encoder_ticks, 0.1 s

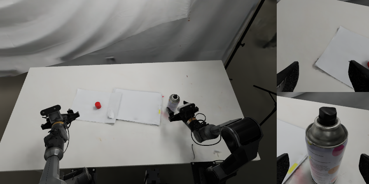R joints 24 100 -17 -1 -53 0, 343 -178 107, 86 30 -41, 34 -94 1, 96. L joints 22 64 -25 -11 4 10, 287 409 180, 74 28 -60, 36 -93 0, 68. Camera -84 44 943, 54 -1 -84, -4 -100 -1
2319,3187,1849,2040,1447,2044,96,2297,2772,1760,1926,2090,2158,68

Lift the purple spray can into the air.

2319,3222,1801,2047,1447,2044,96,2297,2772,1760,1926,2090,2158,68
